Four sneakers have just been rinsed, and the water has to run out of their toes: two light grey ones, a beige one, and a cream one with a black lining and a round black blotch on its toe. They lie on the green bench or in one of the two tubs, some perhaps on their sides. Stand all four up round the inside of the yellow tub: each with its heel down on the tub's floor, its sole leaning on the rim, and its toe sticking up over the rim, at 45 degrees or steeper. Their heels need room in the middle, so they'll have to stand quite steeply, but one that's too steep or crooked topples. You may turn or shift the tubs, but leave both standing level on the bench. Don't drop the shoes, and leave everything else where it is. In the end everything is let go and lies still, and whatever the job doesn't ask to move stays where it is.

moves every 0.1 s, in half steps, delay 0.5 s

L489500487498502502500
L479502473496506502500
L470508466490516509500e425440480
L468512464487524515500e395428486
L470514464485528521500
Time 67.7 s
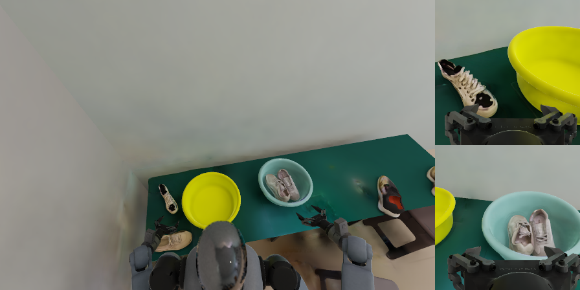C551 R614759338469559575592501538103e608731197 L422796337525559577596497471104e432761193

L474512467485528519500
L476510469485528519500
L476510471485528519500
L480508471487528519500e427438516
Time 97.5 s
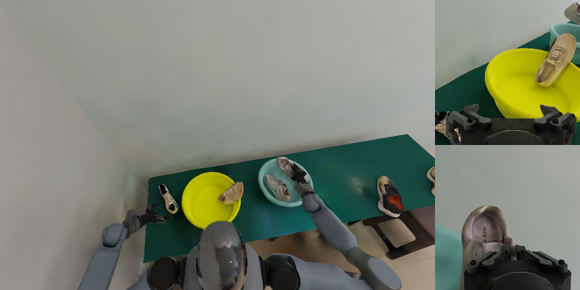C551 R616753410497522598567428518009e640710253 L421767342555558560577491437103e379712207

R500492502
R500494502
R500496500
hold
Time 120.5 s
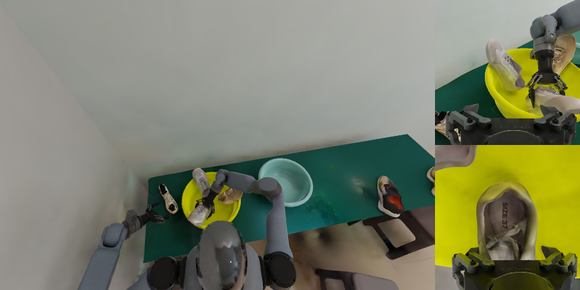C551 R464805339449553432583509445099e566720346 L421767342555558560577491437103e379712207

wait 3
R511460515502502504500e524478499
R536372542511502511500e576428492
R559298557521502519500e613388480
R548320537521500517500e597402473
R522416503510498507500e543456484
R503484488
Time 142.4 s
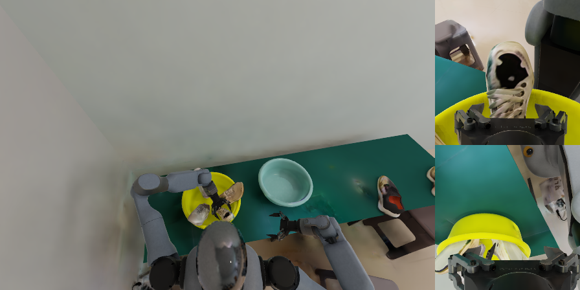C551 R561766317428567520469496405103e626707213 L507795335543571445418506444087e410691337

L463440552
L470452544
L483476523
L495492510
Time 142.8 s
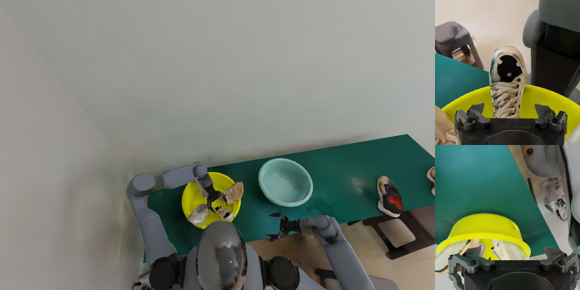C551 R561766317428567520469496405103e626707213 L500784344543571445418505443087e408687335

hold
hold
hold
hold
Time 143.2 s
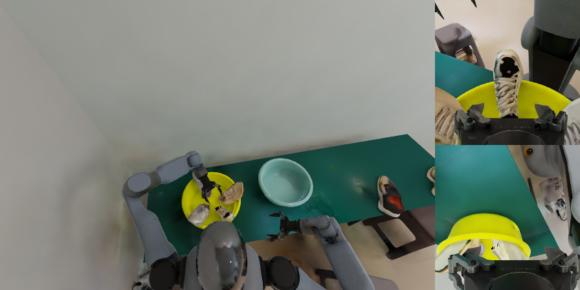C551 R561766317428567520469496405103e626707213 L493773353543572445419505442087e406684333

hold
hold
hold
hold
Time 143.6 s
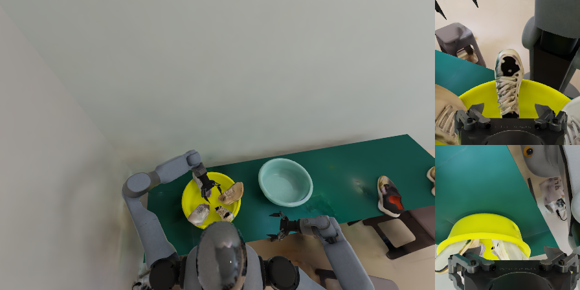C551 R561766317428567520469496405103e626707213 L493773354544572446419506442087e405683332

hold
hold
hold
hold
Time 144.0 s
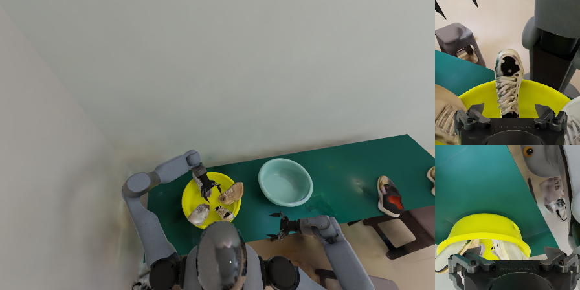C551 R561766317428567520469496405103e626707213 L493773354544572446419506442087e405683332

done
